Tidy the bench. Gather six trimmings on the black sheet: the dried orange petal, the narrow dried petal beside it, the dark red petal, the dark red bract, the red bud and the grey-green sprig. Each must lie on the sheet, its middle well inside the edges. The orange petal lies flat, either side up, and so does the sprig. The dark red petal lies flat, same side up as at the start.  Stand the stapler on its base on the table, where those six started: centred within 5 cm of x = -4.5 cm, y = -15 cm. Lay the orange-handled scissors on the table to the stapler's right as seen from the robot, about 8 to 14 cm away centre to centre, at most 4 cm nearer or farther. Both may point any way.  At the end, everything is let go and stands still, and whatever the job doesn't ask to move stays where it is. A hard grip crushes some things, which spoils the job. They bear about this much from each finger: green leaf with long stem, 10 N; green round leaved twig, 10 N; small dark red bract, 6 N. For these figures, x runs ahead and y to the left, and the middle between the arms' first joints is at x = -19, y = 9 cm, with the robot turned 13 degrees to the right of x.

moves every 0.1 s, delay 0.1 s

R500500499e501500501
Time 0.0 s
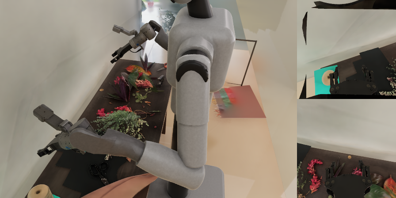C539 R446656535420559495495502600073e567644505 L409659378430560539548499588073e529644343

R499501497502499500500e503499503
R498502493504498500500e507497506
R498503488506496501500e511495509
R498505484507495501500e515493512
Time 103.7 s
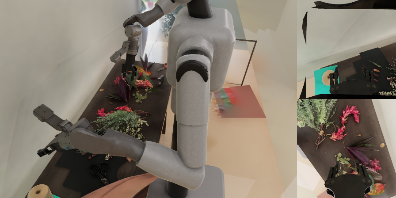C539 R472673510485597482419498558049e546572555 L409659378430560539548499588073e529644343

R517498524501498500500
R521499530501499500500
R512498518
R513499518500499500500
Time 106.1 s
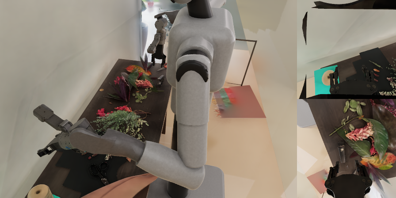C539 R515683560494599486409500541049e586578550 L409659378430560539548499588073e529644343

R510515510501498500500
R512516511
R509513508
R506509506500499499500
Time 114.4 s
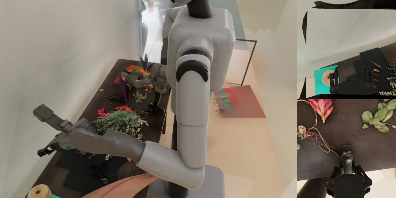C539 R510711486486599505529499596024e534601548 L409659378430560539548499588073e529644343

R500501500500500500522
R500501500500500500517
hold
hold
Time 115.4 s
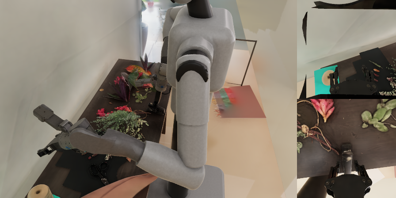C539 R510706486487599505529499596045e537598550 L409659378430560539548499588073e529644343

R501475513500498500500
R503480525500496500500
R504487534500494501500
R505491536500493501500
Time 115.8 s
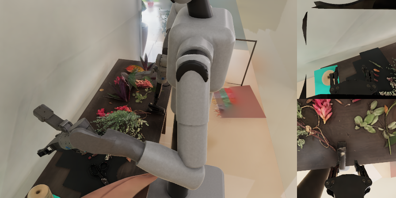C539 R511698493486599502522501598045e546590554 L409659378430560539548499588073e529644343

R507493537501494500500
R507494537501494501500
R507495537500494501500
R508496539500494500500
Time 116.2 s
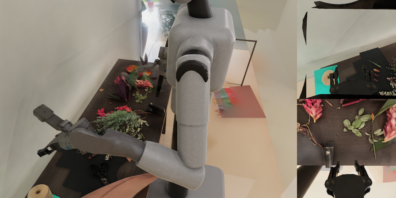C539 R513696505485599501512501599045e560581556 L409659378430560539548499588073e529644343

R504497528501496500500
R504497528501496500500
R504497532500493501500
R506498541501494501500
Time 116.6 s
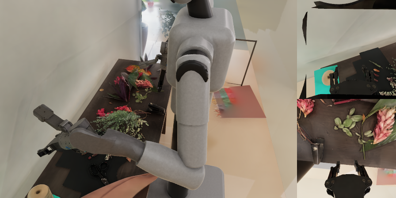C539 R516695518484599499501502600045e574576554 L409659378430560539548499588073e529644343

R505498528501497500500
R505498528501497500491
R505498532500493501491
R507499540501493501493
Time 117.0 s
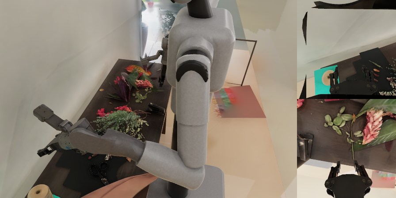C539 R518695530483599497492502600038e582572551 L409659378430560539548499588073e529644343

R506499527501497500500e505491497
R507500527501497500500e502491499
R509501531500493500500
R511501540501493499500
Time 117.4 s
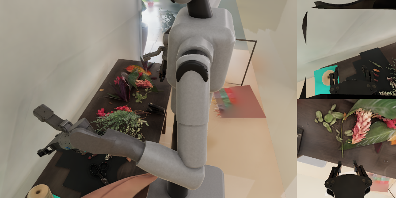C539 R519695540483598496485501599036e584570550 L409659378430560539548499588073e529644343

R506500528501496500500
R505500527500496500500
R507500532500494500500
R508501540501494500500
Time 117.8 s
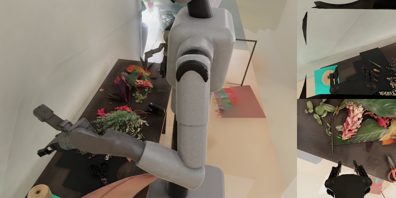C539 R522695552483598494475502597036e585568550 L409659378430560539548499588073e529644343

R506500526501496500500
R506501526501495500500
R506502531499493501500
R508502539500493500500
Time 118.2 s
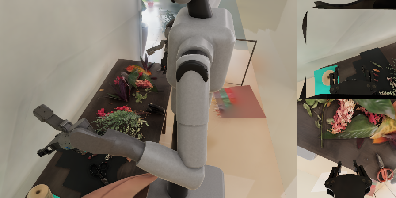C539 R524695563483598492467502594036e584568550 L409659378430560539548499588073e529644343

R506501527501496500500
R505502526501496500500
R506503531500493500500
R508503538500493500500
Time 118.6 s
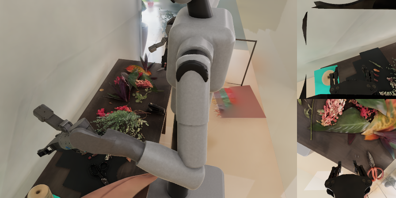C539 R526696577483598490457501590036e581570552 L409659378430560539548499588073e529644343

R507502525501496500500
R507504526501495500500
R507505530500493500500
R510505538501493500500
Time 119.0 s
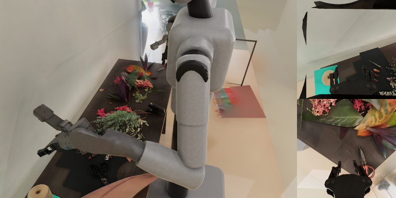C539 R528697587483598489450501587036e577573553 L409659378430560539548499588073e529644343

R507504525501495500500
R507505523500496499500
R506505522499495500500
R507505524501496499500
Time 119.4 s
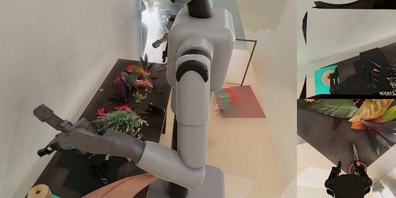C539 R530698599483598487442501581036e568579555 L409659378430560539548499588073e529644343

R507505519501497499500
R504504512
R505504510500499499500
R504503509
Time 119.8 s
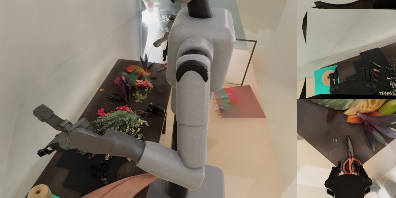C539 R532700604483598487439501580036e563583556 L409659378430560539548499588073e529644343

R503503509501499499500
R503503507
R502503506500499500500
R503503506e497513498
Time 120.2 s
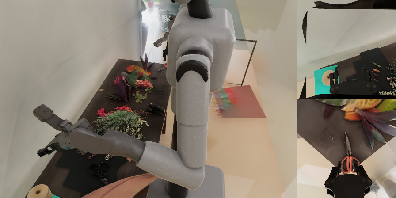C539 R532701607483598487438500579036e560587555 L409659378430560539548499588073e529644343

R504503507e497513498
R502502504
R502501502
hold
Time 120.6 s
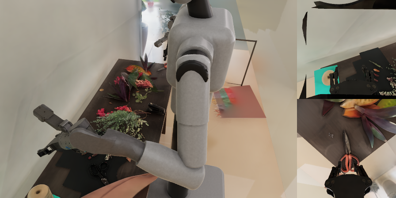C539 R533701609484598487438501579036e558590555 L409659378430560539548499588073e529644343

hold
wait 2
R498502499500499500500
R496504498500498500500
R496505498
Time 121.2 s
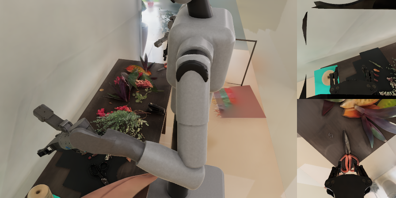C539 R532702609484598486437501578036e558591555 L409659378430560539548499588073e529644343

R497504498501498499500
R497504498
R495503499501498500500
R496504500
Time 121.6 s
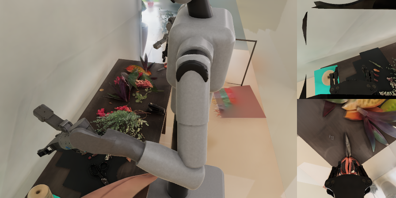C539 R531704608486598487435501576036e557591555 L409659378430560539548499588073e529644343

R495504499501498500500
R496504499
R496504498501499500500
R496505498501498500500
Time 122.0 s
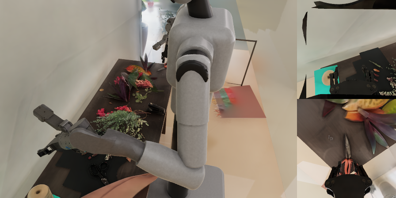C539 R530705607486598487434500575036e556592555 L409659378430560539548499588073e529644343

R496504499
R496505499500498499500
R497505499
R498505499501498499500
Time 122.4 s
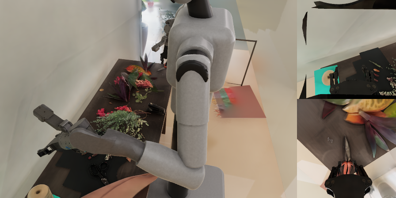C539 R528707606487598487432500573036e555594554 L409659378430560539548499588073e529644343

R499505499
R497506499501498500500
R497505499
R499506499
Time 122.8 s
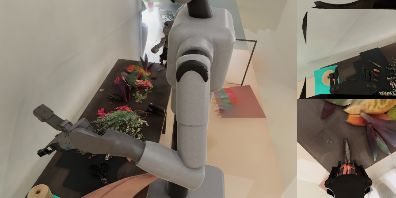C539 R527710605488598488430500571036e553595554 L409659378430560539548499588073e529644343

R500506500501498499500
R499506500
R499506500
R500506500501499500500
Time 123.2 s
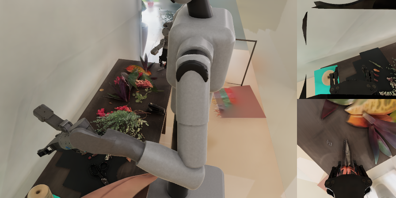C539 R527712605489599488429500570036e552597553 L409659378430560539548499588073e529644343

R500506500
R501504501
R501503501
R501502500
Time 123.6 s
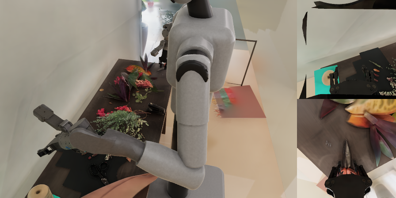C539 R526714605489599489428499569036e551599553 L409659378430560539548499588073e529644343

R500502500
R500502500
R500502500
R500502500
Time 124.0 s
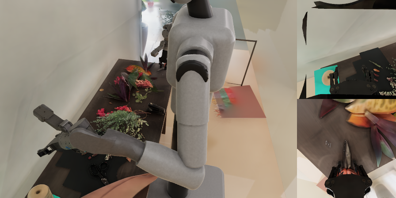C539 R526714605489599489428500569036e551600552 L409659378430560539548499588073e529644343

R500502500
R500500500
hold
hold
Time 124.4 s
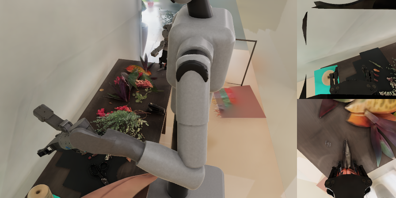C539 R527714605489599489428500569036e551600552 L409659378430560539548499588073e529644343

hold
R500500500500500500473
R500499501500500500473
R500499501500500500483
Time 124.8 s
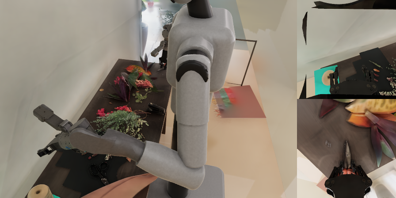C539 R527714605489599489428500569021e551600552 L409659378430560539548499588073e529644343

R500500501500500500489
R500501500500500500489
R501501500500500500489
R501496500
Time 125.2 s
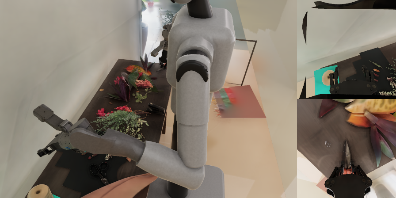C539 R526714605489599489428500569021e551599552 L409659378430560539548499588073e529644343

R501492500
R499479502
R499469502
R497477503
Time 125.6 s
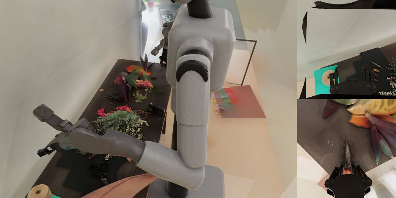C539 R527708605490599489428501569021e554594554 L409659378430560539548499588073e529644343

R496491501
hold
hold
R501499502
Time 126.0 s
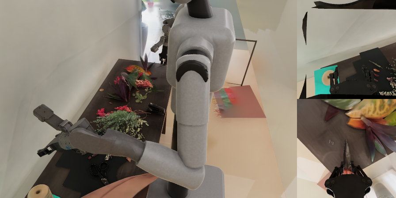C539 R526706605488599488428500569021e556590555 L409659378430560539548499588073e529644343

R501499502
R501499502
hold
hold
hold
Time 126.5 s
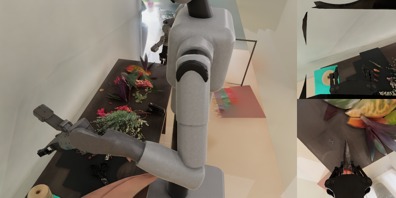C539 R526706605489599489428500569021e558588555 L409659378430560539548499588073e529644343

hold
R499493487
R498486474500501500490
R493484465499502502490
R489487462499502502490
R490489464499502501490
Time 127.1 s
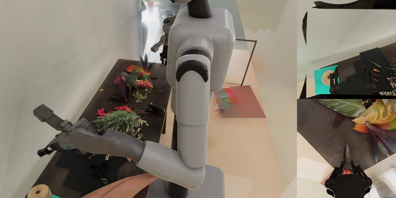C539 R527701594490599490430500572021e567579555 L409659378430560539548499588073e529644343

R489491464499502501490
R490493464500502502490
R490494462500502502490
R491495462
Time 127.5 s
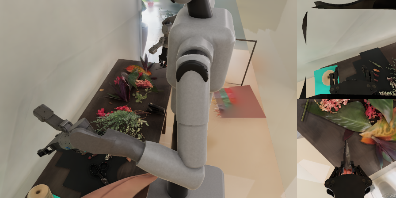C539 R524698580488599490433500574021e575574554 L409659378430560539548499588073e529644343

R490496462500501500490
R490497463500502500490
R489498463499502501490
R489499462499502501490
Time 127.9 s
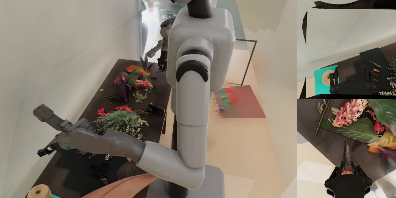C539 R521697566488599490436500577021e579572553 L409659378430560539548499588073e529644343

R490499462500502501490
R490500462500502501490
R491501462
R491502462499501500490
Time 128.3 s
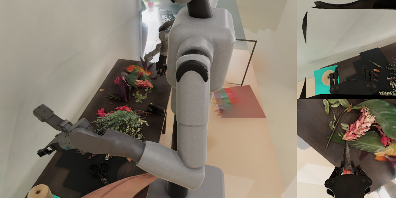C539 R518697553487599491438499579021e579571552 L409659378430560539548499588073e529644343

R490503460499502500490
R490505461
R490505461499501500490
R491507462499502500490
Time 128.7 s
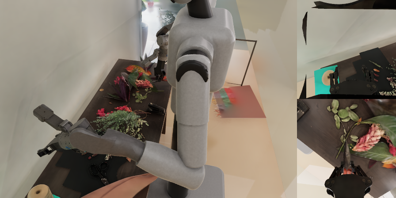C539 R514699537487599492442499581021e575574554 L409659378430560539548499588073e529644343

R491509461
R492510461499501500490
R492513462499502500490
R493515465
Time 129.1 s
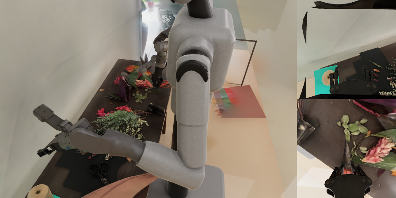C539 R510702525486599492445499583021e569578555 L409659378430560539548499588073e529644343

R494515469499500499490
R497510480
R498510487e493514499
R498512488500501500490e494516498
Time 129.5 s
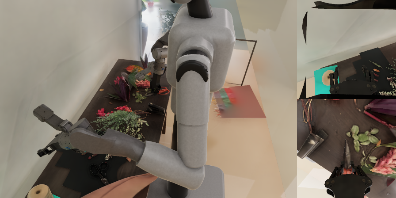C539 R507706516487599492446500584021e561584556 L409659378430560539548499588073e529644343

R499513486
R499510488
R497507491
R498506493
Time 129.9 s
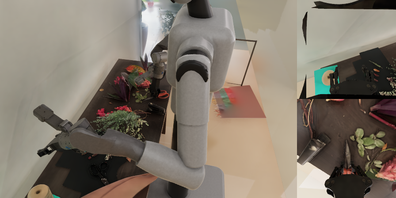C539 R507711512487599492447500585021e559589555 L409659378430560539548499588073e529644343

R498506494
R498506495
R499506494
R499507494
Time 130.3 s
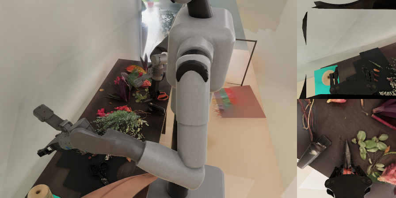C539 R506713510486599492447500585021e557591555 L409659378430560539548499588073e529644343

R500505495
R500503497
R500501498
R500501498
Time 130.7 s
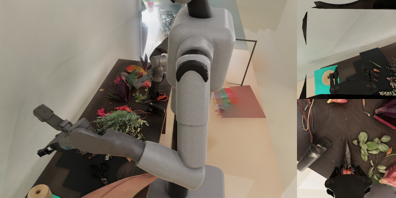C539 R505714509487599492446500584021e556592555 L409659378430560539548499588073e529644343

R500501498
R500501498
R500501498
R500501498
R501501498
R501499498500500500516
R501498498500500500516
R501498498500500500513
R500498500
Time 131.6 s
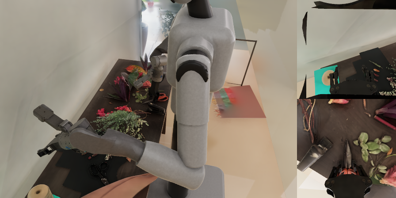C539 R506714509486599492447500584035e556591555 L409659378430560539548499588073e529644343

R500491500
R500484501
R501475503500496500500
R503470504501493499500
